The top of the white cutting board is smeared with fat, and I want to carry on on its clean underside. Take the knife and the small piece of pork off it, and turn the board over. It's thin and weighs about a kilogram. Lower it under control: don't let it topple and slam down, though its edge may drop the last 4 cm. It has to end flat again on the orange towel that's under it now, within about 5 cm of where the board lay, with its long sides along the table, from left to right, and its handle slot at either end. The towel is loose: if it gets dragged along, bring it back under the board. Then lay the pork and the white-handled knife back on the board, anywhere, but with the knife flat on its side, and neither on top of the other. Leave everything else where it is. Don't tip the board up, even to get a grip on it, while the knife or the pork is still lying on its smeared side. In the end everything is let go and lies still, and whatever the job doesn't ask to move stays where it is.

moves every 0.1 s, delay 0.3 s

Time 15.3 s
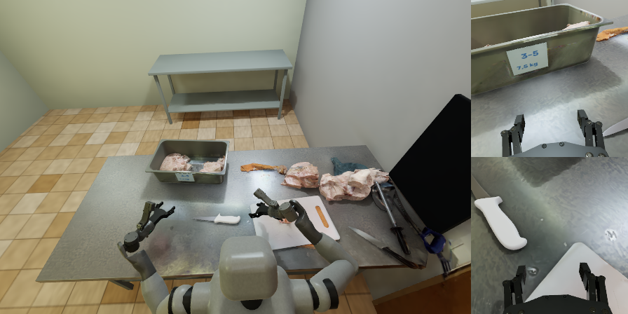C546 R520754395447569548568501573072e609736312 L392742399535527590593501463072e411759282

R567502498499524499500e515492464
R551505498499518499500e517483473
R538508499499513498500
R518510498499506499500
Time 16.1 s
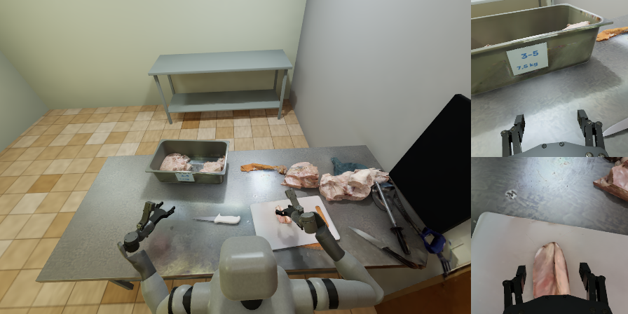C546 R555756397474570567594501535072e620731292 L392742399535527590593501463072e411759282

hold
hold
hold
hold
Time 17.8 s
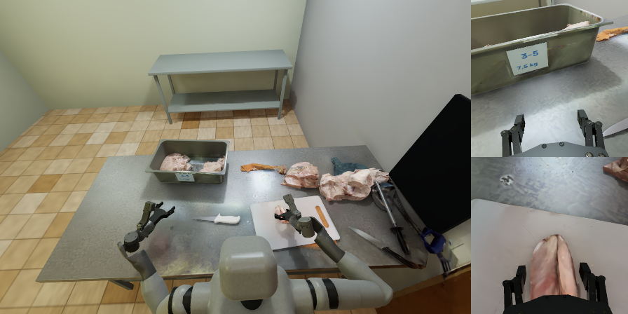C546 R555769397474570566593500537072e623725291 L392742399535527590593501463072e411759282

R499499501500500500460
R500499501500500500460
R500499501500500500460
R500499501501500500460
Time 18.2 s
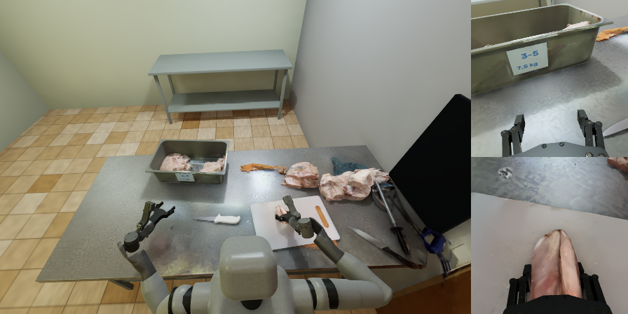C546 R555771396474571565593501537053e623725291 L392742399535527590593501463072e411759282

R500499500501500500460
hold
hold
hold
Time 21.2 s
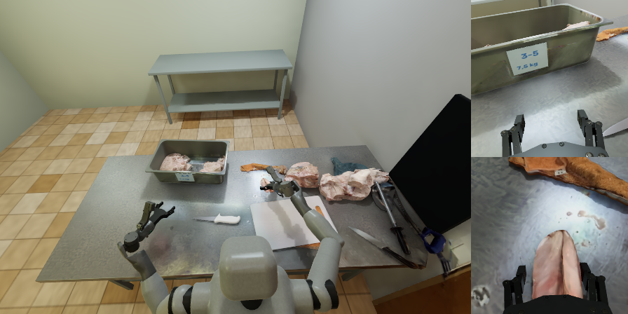C546 R537773451464571561586501550072e596724338 L392742399535527590593501463072e411759282

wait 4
R500494500 L508501500499502500500
R500487500 L516502500498503499500
R501472500 L535504501496507498500
R504460500 L549505501494511497500e488493495
R519464492501503500500 L559505501493513497500e485491497
R533474483500505500500 L558510499491513498500
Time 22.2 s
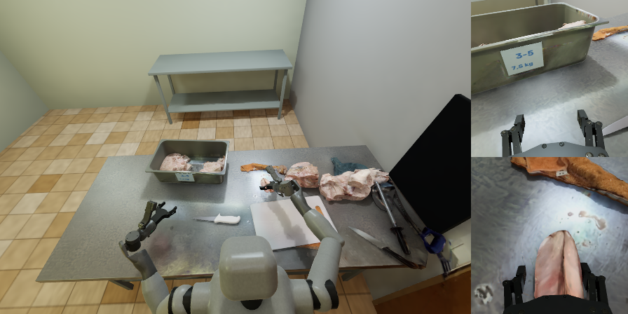C546 R537769450464572560586501550072e597723337 L399743399539530587591498459072e410758282

R551491472499507499495 L561508500492513497500
R559499466499508499495 L561505501493513497500
R564505462498508499493 L561505501493514497494e493494516
R563505461498508499495 L561505501493514497494e493493519
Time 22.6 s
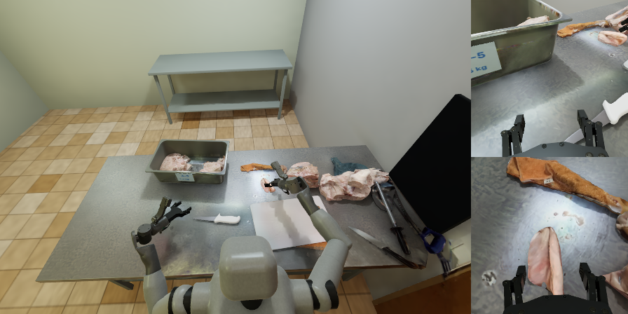C546 R548758444467571562589501545071e605720331 L422746400556536575582488444072e407756284

R564504462498508499494 L559507501492513498495
R564504462498508499500 L561506501493513497500
R564504462498509498494 L561505501493513496500
R563505461498509498500 L561505500492513496500e507495530
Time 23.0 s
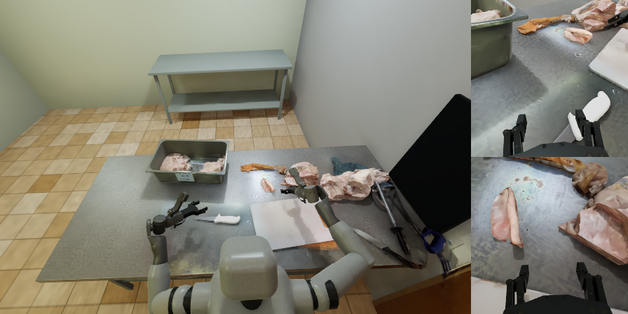C546 R574760430475573563594502535063e619716314 L447749401570540559570477432067e406755292

R563505461498508498494 L561505501493513496500e508493532
R564506460497508498500 L560507501493513497500
R560507463497508498494 L561506500492513496495
R556509465497507498500 L561504500492513496495
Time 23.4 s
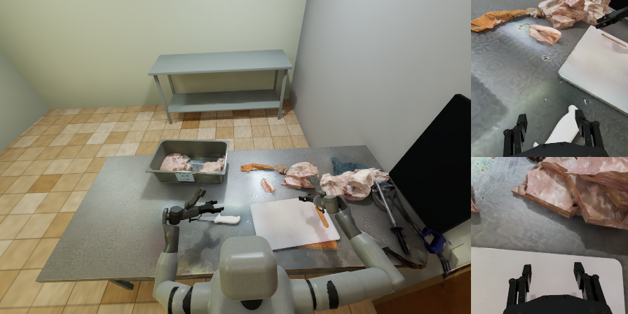C546 R599761416483574565597502523056e628703296 L471751402582541541555466424066e410754303

R540515474497505498500 L560505501493513497495
R526518483498503498500 L560505501493513497500e523485537
R509519492 L561505501492513497500e524482537
R505518496 L559507502493513497500
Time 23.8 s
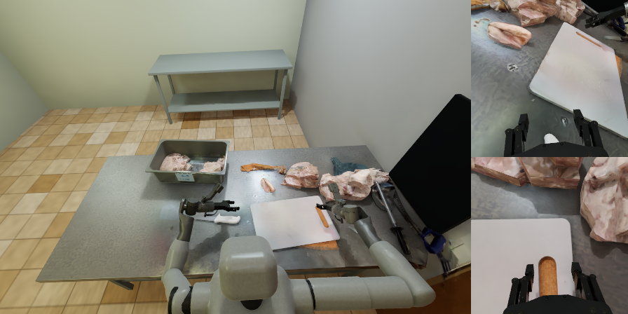C546 R621763405491576564599500514051e631688287 L495754402590539521539455419062e418751317

R500511499 L560505501493514497500
R499505499 L560506501492513497500
L554505501493511497500
L547505500494510498500
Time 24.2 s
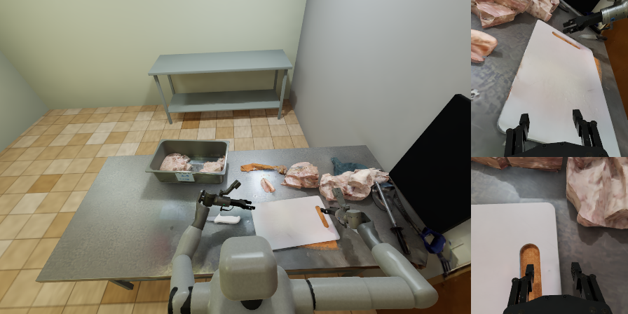C546 R623770403491577564599501513051e631686286 L520757403594535499520444419061e429744331

L525503501497505500500e520476517
L508500502e503488508
L497504502
L499502501
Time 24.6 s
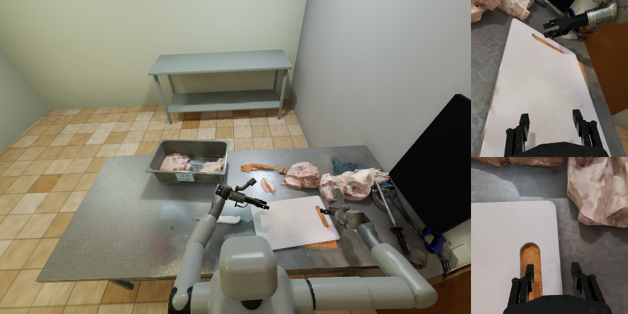C546 R623770403491577564599501513051e631687286 L538757403594529484507437422060e442735341

hold
hold
hold
hold
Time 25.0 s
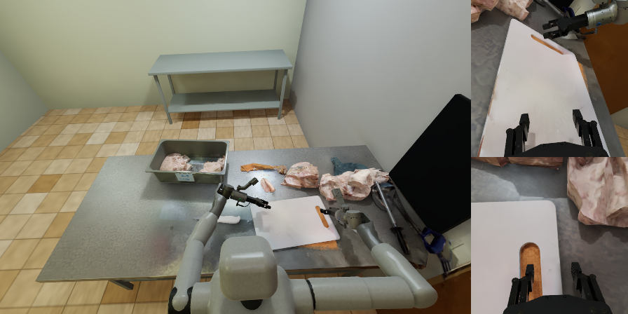C546 R623770403491577564599500513051e631687286 L537758404594531485508438422060e443733342

R500501500
R499503500
R499504500
R500504500
R500504500
R501504500
R501505499
R501505499
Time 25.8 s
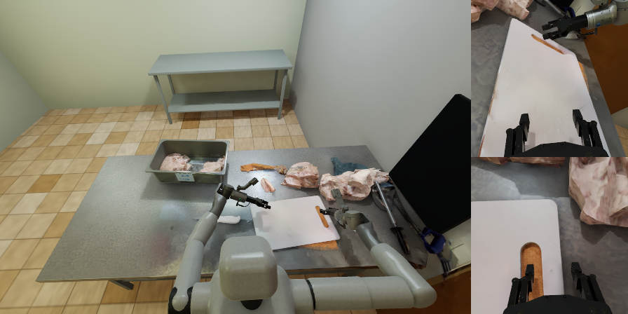C546 R623771403491577564599500514051e631688287 L537758404594531485508438422060e443733342

R501504499
R501504500
R501504500
R501505500
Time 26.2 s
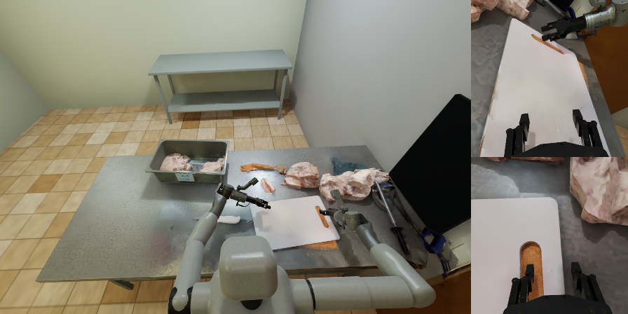C546 R623773403491577564599501514051e631688287 L537758404594531485508438422060e443733342

R502504500
R501505499
R501505499
R501505499
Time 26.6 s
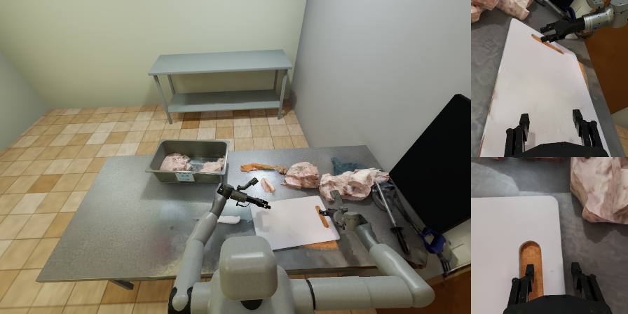C546 R623774403491577564599500514051e631689287 L537758404594531485508438422060e443733342

R501505499
R500500500
R500500500500500500500
hold
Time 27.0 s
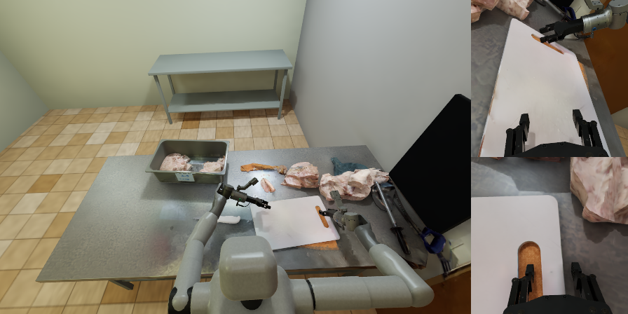C546 R623775403491576564599500514051e631690287 L537758404594531485508438422060e443733342

hold
R500501499500500500460
R500501499500500500460
R501500499500500500462
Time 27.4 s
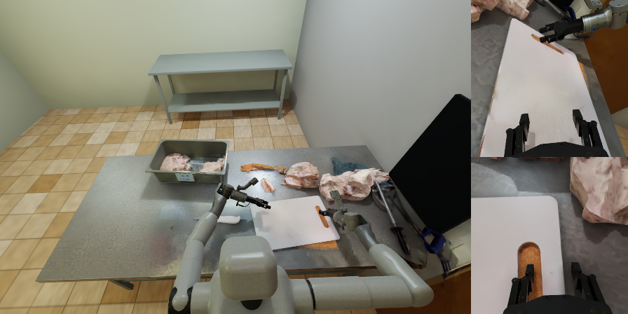C546 R623775403491576564599500514051e631690287 L537758404594531485508438422060e443733342

R500500500500500500476
R500500500500500500476
R500500500500500500476
hold
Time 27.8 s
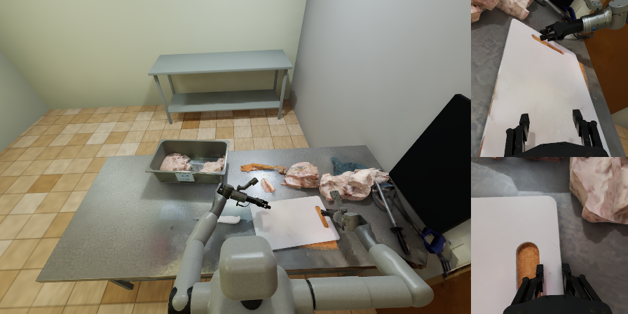C546 R623775403491576564599500513025e631690287 L537758404594531485508438422060e443733342

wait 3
R500500500499499500490
R500500500499498501490
R500500501499496501490
R500500501499494500490
R499500500500493500490
R499500500500492500490
